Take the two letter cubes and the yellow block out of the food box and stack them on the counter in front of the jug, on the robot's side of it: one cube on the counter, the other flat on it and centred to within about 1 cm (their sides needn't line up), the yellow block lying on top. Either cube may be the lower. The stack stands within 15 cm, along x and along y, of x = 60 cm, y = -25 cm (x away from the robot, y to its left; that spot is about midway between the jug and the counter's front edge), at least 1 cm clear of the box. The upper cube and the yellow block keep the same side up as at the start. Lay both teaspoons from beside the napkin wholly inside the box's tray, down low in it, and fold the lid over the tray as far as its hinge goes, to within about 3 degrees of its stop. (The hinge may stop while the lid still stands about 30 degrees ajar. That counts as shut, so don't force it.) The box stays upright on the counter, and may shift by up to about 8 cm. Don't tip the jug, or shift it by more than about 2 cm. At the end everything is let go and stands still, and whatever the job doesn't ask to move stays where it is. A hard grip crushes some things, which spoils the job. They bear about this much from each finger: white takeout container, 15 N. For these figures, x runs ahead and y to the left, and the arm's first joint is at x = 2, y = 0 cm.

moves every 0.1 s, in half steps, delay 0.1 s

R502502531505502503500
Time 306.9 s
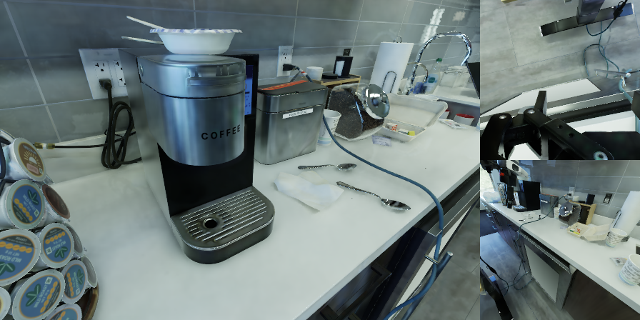C530 R658552356517596479407509464089e683449263

R505504559509504504500
R506504587514506505500
R510506603516506506500
R512506610516506506500
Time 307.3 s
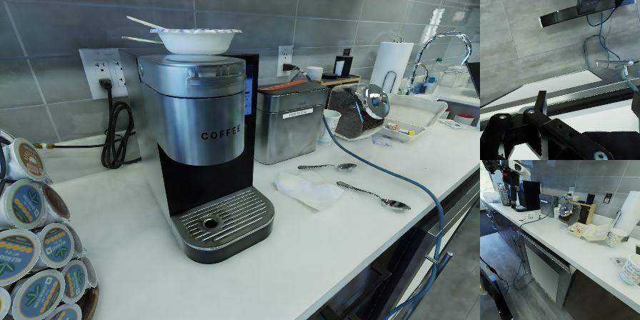C530 R658552363515598484406509466089e682449266

R513508612516506506500
R513506612516506506500
R511506613516506506500
R508504585512502505500
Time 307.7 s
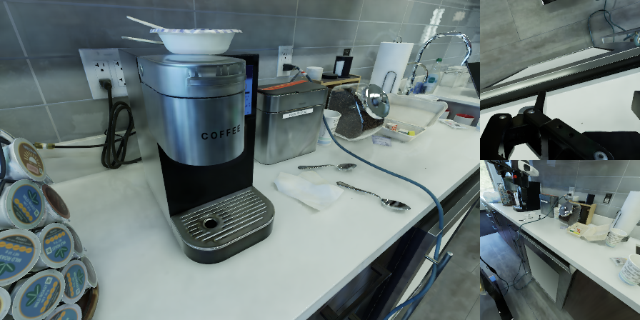C530 R659553378512599493405509471089e680449273

R505504583510502506500
R505504590512502507500
R506504602515504509500
R506504579510502506500
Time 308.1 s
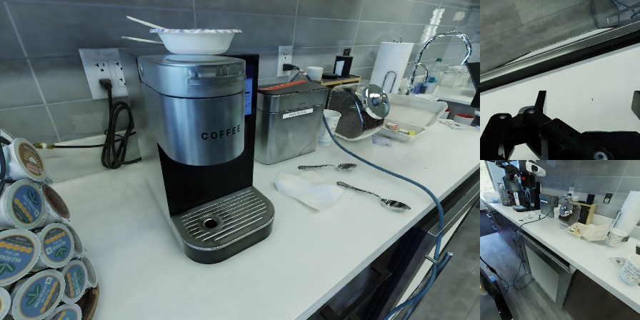C530 R660554390510600499404509474089e678450279

R507506583510502506500
R505506590512502507500
R506506604515504509500
R506506581512502507500
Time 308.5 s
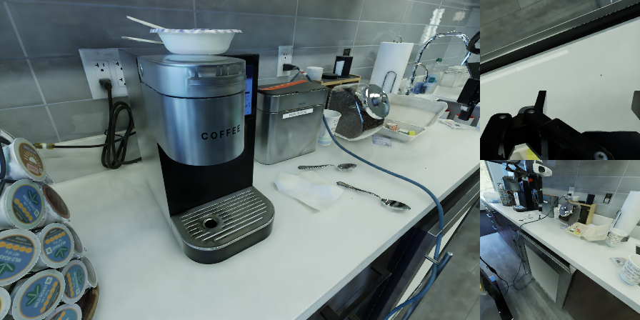C530 R661554401508600506403509477089e676452285

R509508584512502505500
R507508591512502507500
R508506601515504509500
R506504581512502505500
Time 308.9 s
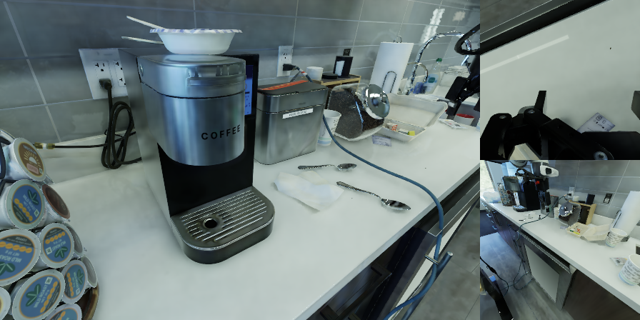C530 R662555412505599512402508480089e675454291

R510506586512502505500
R507506591514502507500
R506506604517502508500
R509506582512502505500
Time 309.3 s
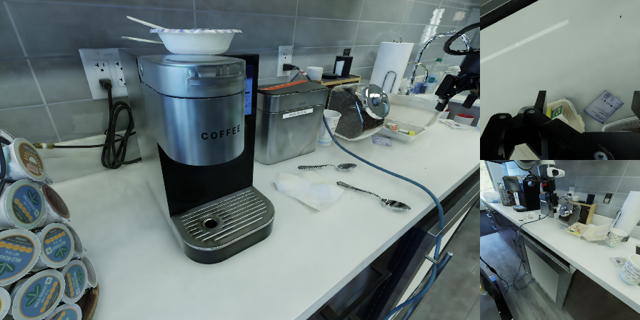C530 R662555424503598519402506484089e673457298

R510508586512502505500
R508508593512502505500
R509506605516502506500
R508506585512500505500
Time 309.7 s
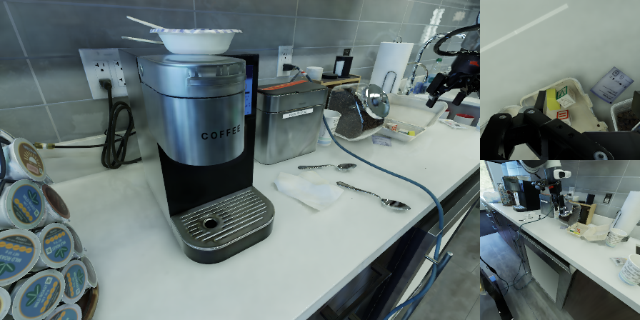C530 R663556435501597525401505487089e672460304

R509508589512502505500
R508508593514502507500
R508506601516502506500
R505508583514500505500
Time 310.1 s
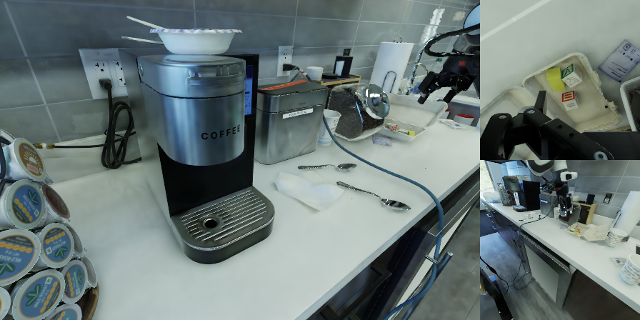C530 R664556446500595531401503489089e671465311

R504508578512500505500
R502508570510500506500
R500504564510500506500
R500504558507498504500
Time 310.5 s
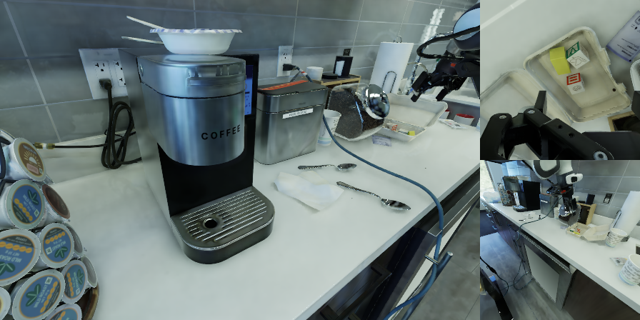C530 R665557456499593537400502492089e670469317

R500504549507498504500
R501504543507498502500
R500504539505498503500
R499504535505498503500
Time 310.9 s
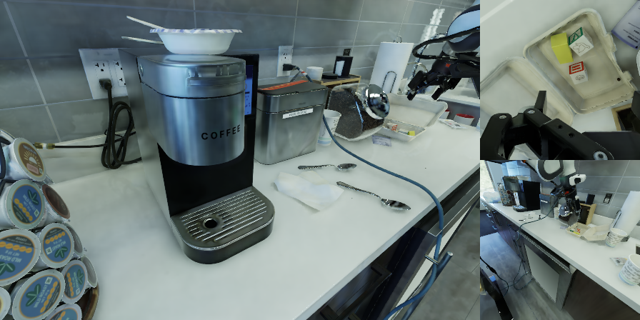C530 R666558461499592539400502493089e670472320

R498502533505498505500
R500504533505498505500
R501504527505498503500
R501504520
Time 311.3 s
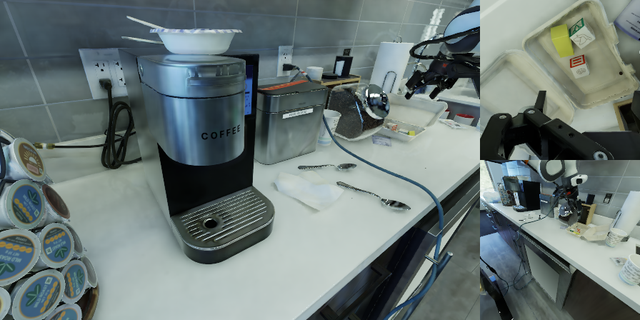C530 R666558464498591541400501493089e670474322

R498502515
R497502513
R499502511
R500502508
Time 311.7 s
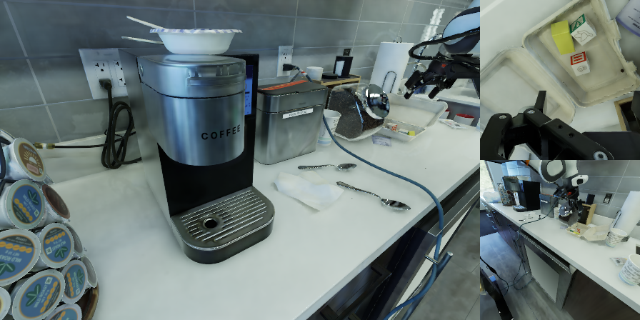C530 R666558466498591542400501493089e670475323

R502502506
R501502504
hold
hold
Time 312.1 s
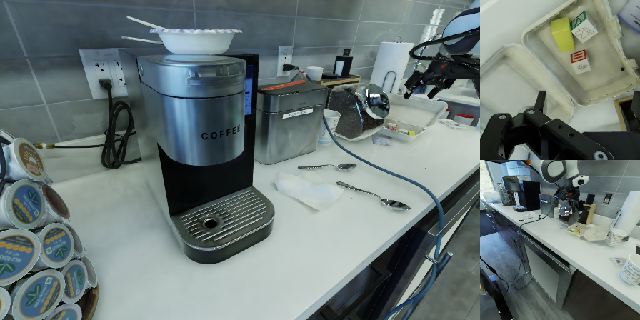C530 R666558467497591542400500492089e671476323

hold
hold
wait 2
R496524516502488501460
R492548533505476503460
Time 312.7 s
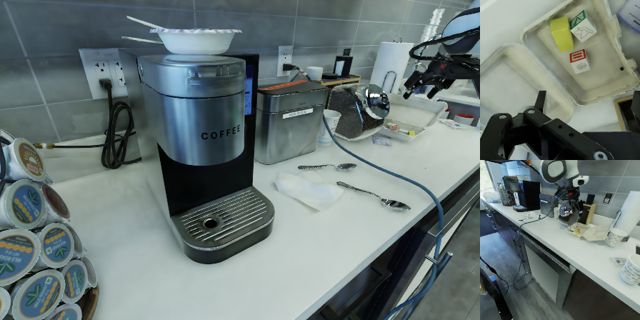C530 R666558467497591542400500491088e671476324

R494546533505478503460
R497560544504474501468
R495566551506470500477
R489560552507470502486
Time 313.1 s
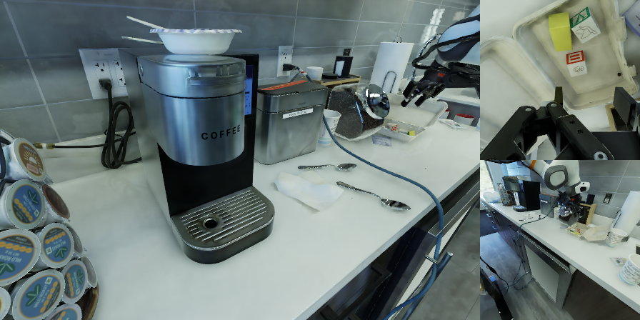C530 R665565471490590543402499479053e673481328

R488568559509466502500
R489572561509464502500
R488566557509466502500
R491564546507476502500
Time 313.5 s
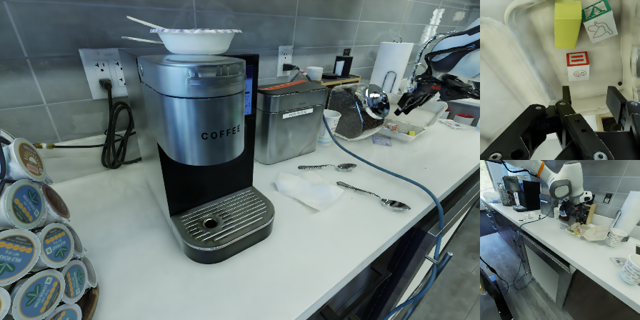C530 R663575477482588544407499463044e677490334

R493558535506486500500
R490550525504492501500
R488540518502494501500
R488532511
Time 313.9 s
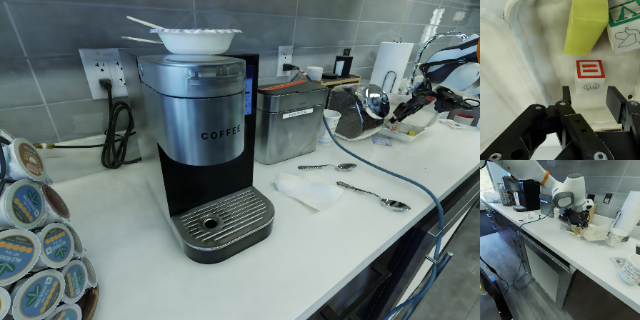C530 R663585481478587544410500456044e679499339

R492524508
R494522508
R495520505
R495516503
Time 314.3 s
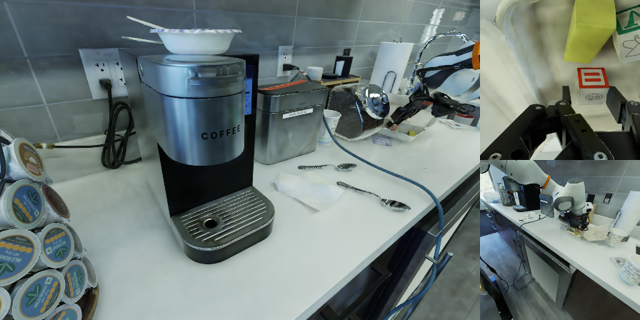C530 R663589482477587544411499455044e679502340

R494516502
R494518502
R492514502
R494510502
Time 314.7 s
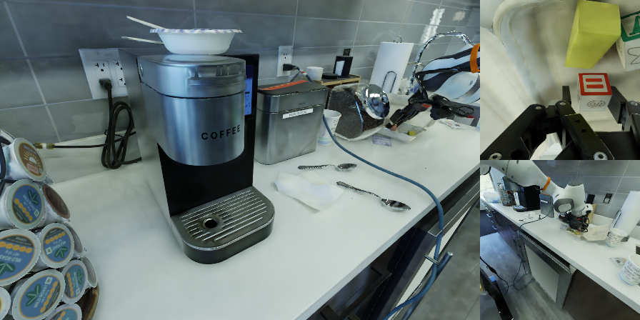C530 R663591482477587544411499455044e679504341

R494506502
R494504502
R494502502
R494504500
R494504500
R496504499
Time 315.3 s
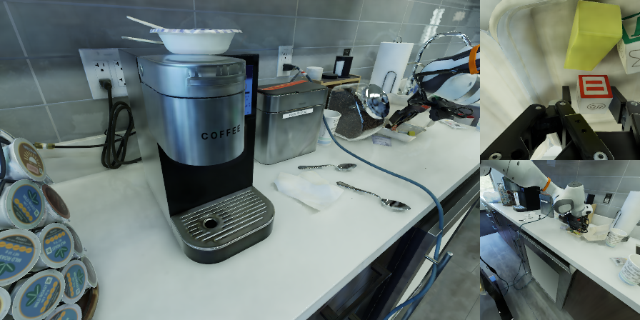C530 R663591483477587544411499454044e679504341

hold
hold
hold
hold
R498498501499500498460
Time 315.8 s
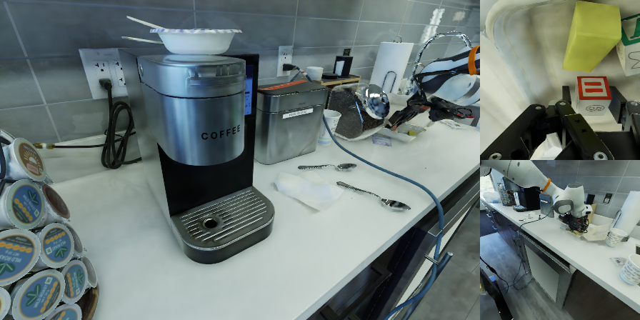C530 R662592483476587544411499454044e679505341

R500498500499500498460
R500500500499500498460
R502500499499500498468
R504502499499500498470
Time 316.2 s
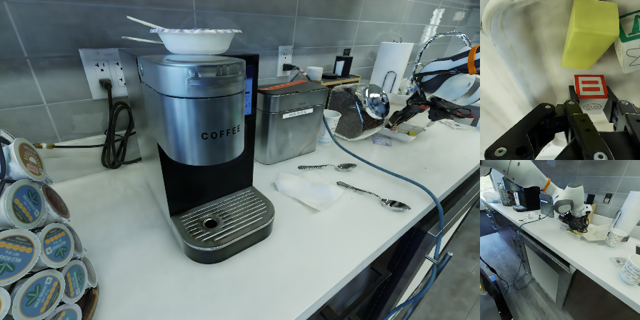C530 R662592483476587544411499454030e679505341

R504502499499500498470
R504502499499500498470
hold
hold
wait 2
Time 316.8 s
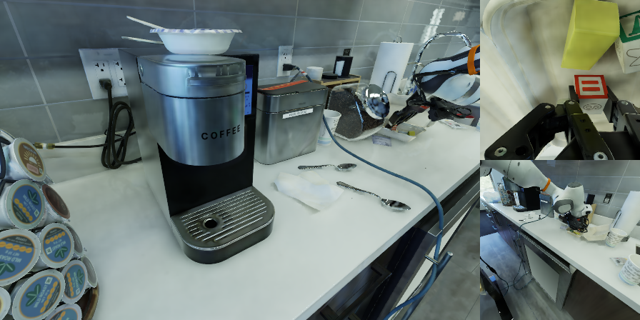C530 R662592483477587544411500454030e679505341

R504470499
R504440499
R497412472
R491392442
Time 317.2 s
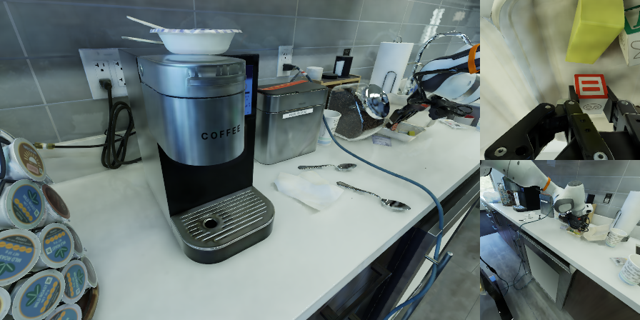C530 R662589484477586546411501454030e679503340

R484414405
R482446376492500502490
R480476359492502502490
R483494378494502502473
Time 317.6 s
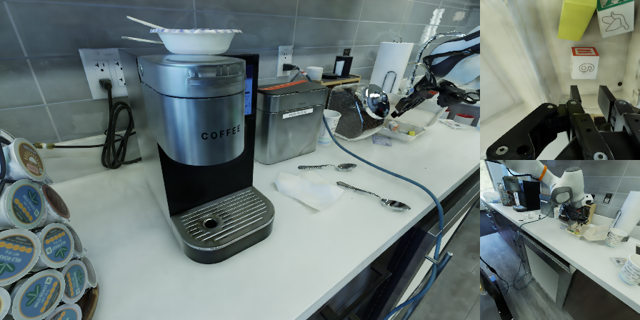C530 R661577478478586546411502454022e679492335

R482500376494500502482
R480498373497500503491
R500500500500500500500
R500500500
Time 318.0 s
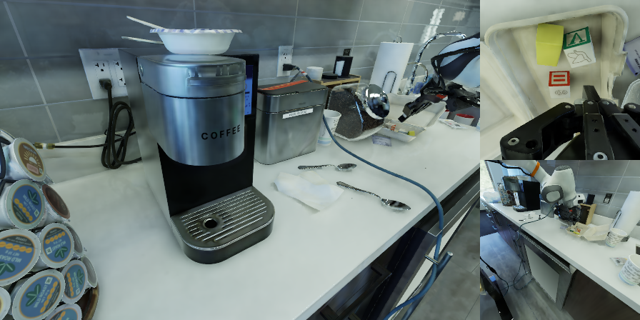C530 R660578467478587545411501455000e678482329

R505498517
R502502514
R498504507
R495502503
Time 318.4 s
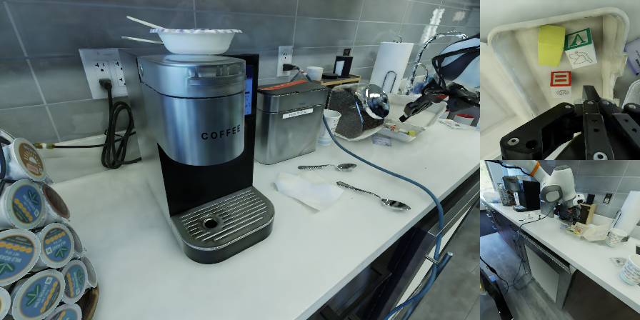C530 R661578468479586546411502455000e678482329

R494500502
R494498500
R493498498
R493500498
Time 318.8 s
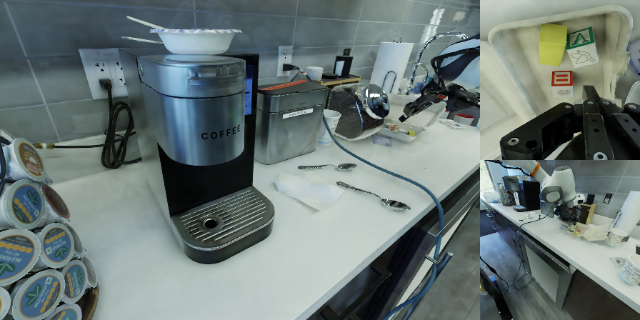C530 R661578468479586546411502455000e678482329

R495500497
R495500497
hold
hold
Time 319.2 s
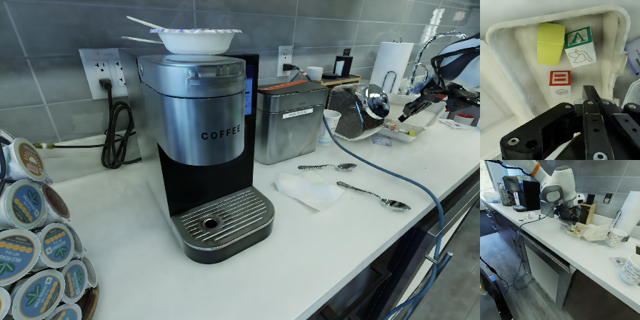C530 R660578468479586546411502454000e678482329

hold
hold
hold
R505504526503498503540
R505508550506494507540
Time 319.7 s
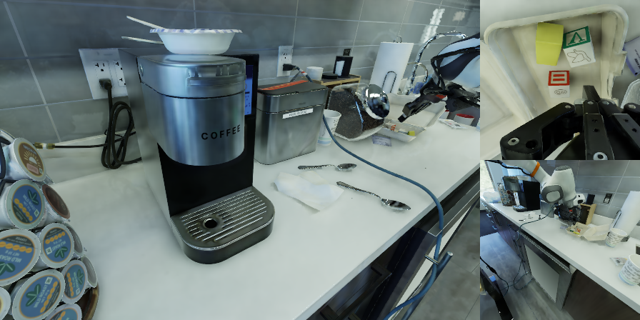C530 R660578468478586546411502454001e679483330

R505518577508490508540
R506528587511488510533
R506534587511488510524
R501528566508490508515
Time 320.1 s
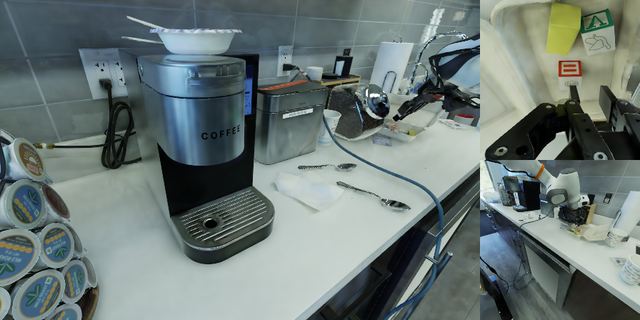C530 R661580476474584547413500451033e681489334

R496532547506494507506
R490530532505496505500
R487530520503496503500
R488526516
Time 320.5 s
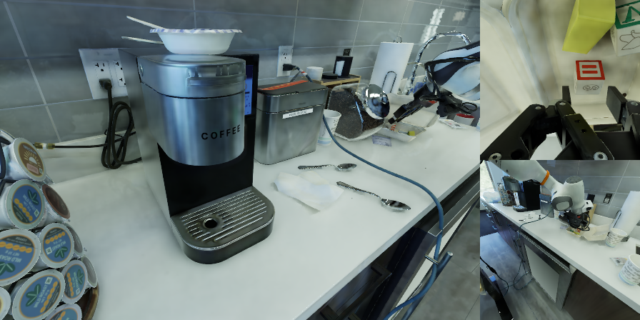C530 R662585482471583548414499449044e683498338

R490524511
R492520508
R491520506
R491516506
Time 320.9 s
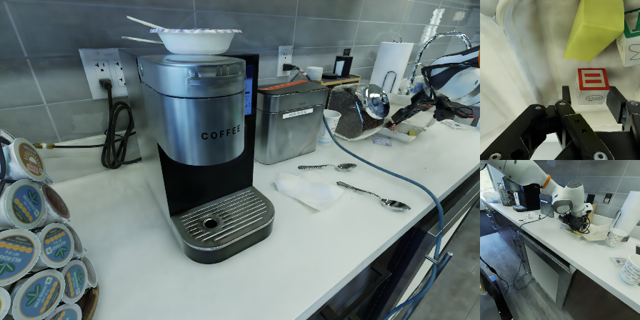C530 R662589483471583547414499449044e683502340

R491516506
R491516506
R491512506
R491506506
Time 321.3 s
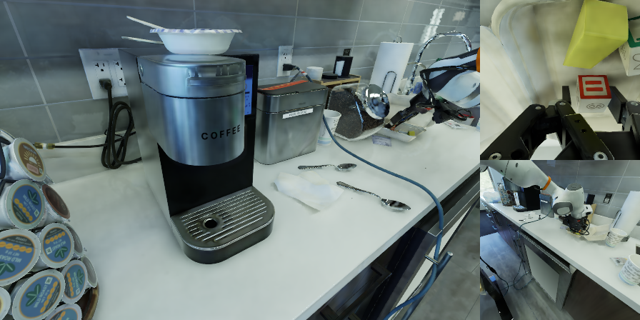C530 R662591483470583547414499448044e683503340

R491502506
R493500506
R493500504
R493500504
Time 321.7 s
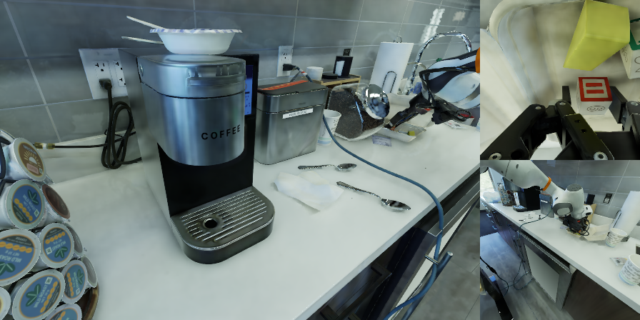C530 R662592483470583547414499448044e683504341

R493500504
R495500503
R497502503
hold
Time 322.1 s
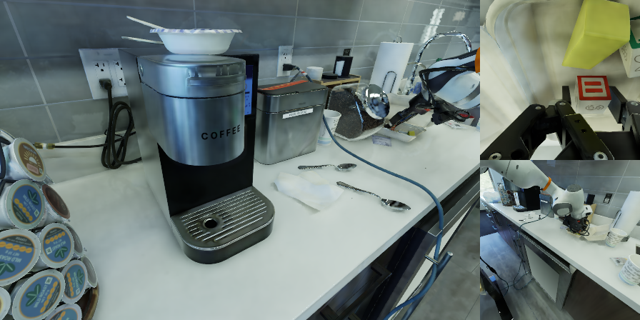C530 R661591483469582548415499448044e683504341

hold
hold
hold
hold
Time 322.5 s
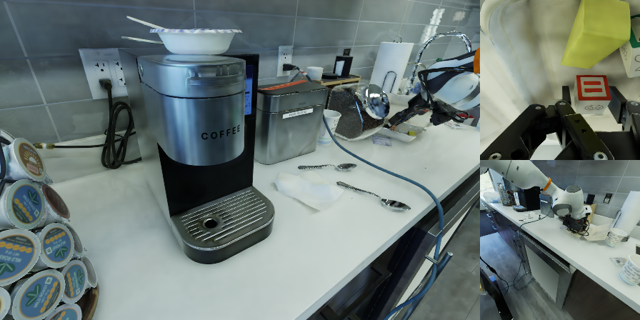C530 R661592483469582548415499448044e683504341

hold
R502500499500500500460
R502500499500500500460
R502500499500500500460
R502500499500500500468
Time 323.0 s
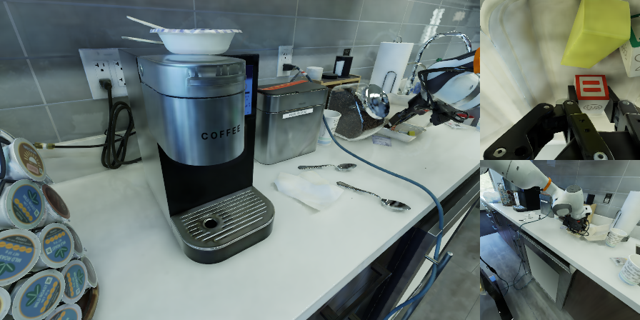C530 R660592483469582548415499448031e683504341

R503500497500500500470
R503500497500500500470
R503500497500500500470
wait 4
R499470498
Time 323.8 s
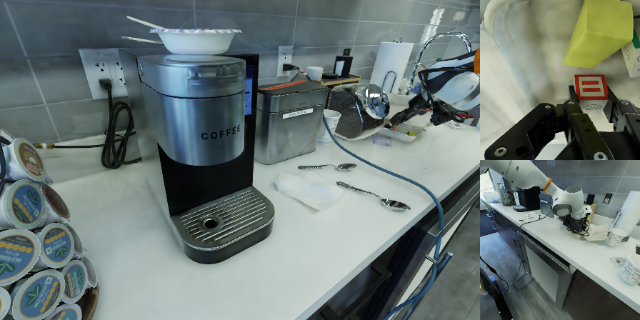C530 R661592484469582549415499448030e683504341

R499440498
R495410472
R492388444
R487414410
R487446386494500500490
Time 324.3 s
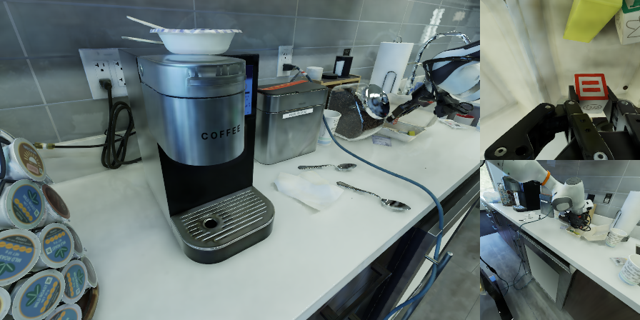C530 R661581483469581551415500448030e683498338

R485476370494500500490
R488494391
R488498391
R488496391
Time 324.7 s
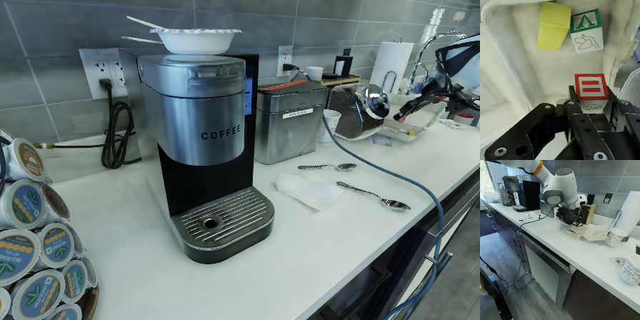C530 R659577470469581550414499448030e684484330

R486492384
R488488406
R487484402
R487482400
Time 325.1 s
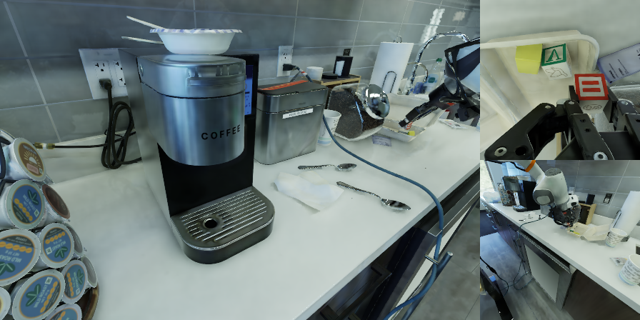C530 R657579458470582549414499448030e684476324

R486484392
R490484412
R489484410
R489482408
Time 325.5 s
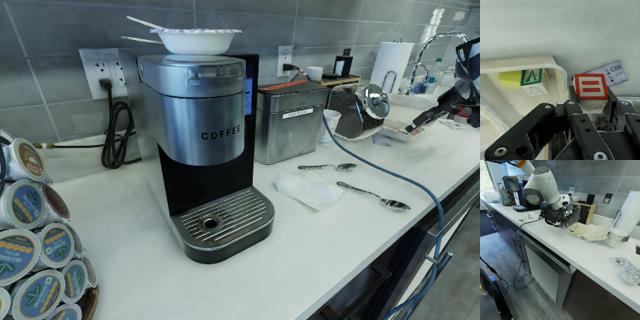C530 R656579445469582549414499448030e685469317

R485482401
R488480421
R488490421
R487498419
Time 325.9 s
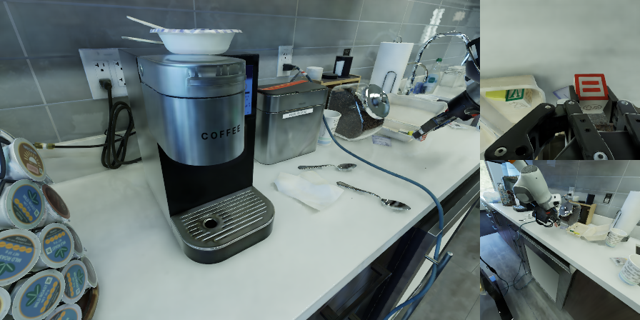C530 R654580433469582548414499448030e685464311

R487506417
R488502439
R493510465
R493514487
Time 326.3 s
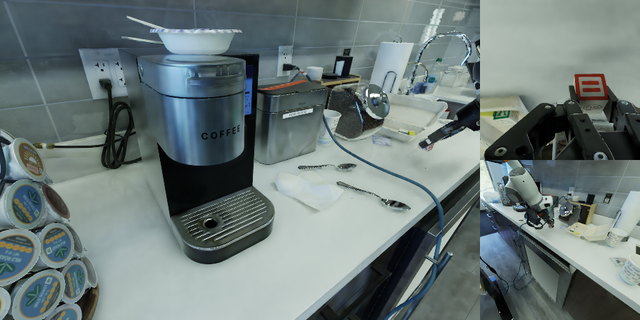C530 R654583421470583548414499448030e686461307

R492518500
R489520507
R487520514
R486516518
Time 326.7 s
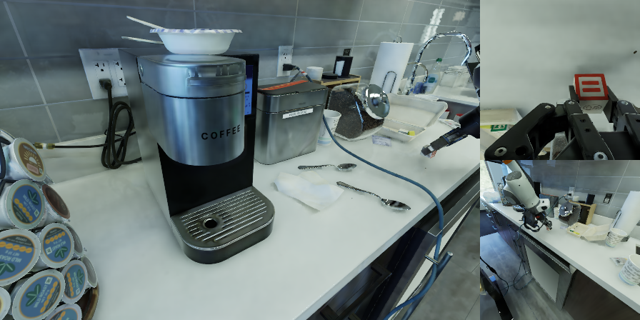C530 R654588418471583548415500448030e687462307

R485512521
R485508522503500505490
R484498525503500505490
R484496527503500505490
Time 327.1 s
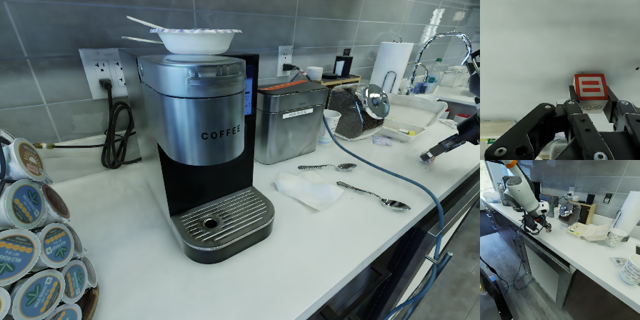C530 R655592417472583547415500448030e689464310

R484500527503500505490
R484500527503500505490
R484500527503500505490
R484500525502500508490
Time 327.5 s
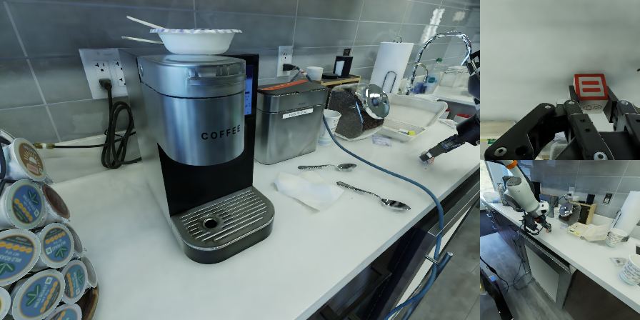C530 R655592417472583548415501448030e690465311

R484500525502500508490
R484500525502500508490
R484500525502500508490
R485500522502500506490
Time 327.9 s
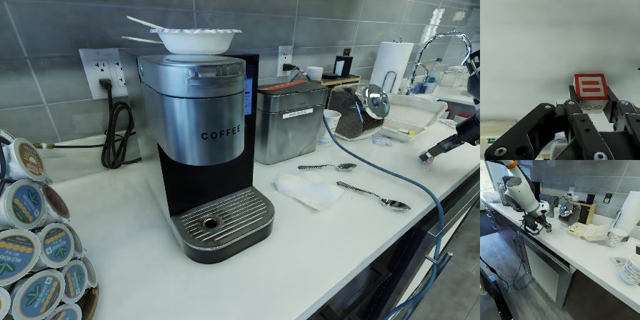C530 R654592418472583548414501448030e690465311

R490498517
R494498510
R496498501
hold
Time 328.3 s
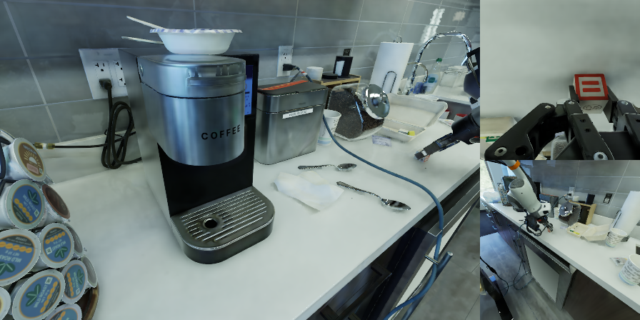C530 R653592421470582549414499448030e692467313

R499498496
R499498496
R499498496
R499498496
R499498496
R499498496
R499498496
R501498496
R501498496
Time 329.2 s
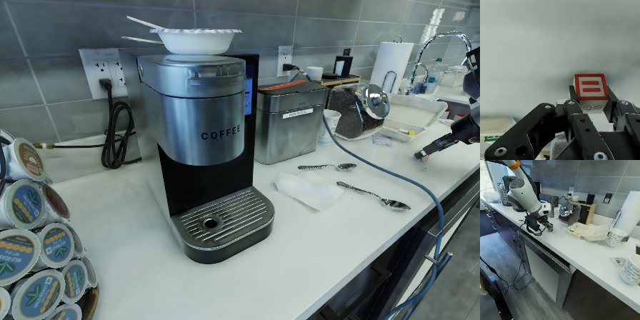C530 R652592421470582549414499448030e692467313

R503498495
R503498497
R505498497
R505498497500500500515
R505498497500500500515
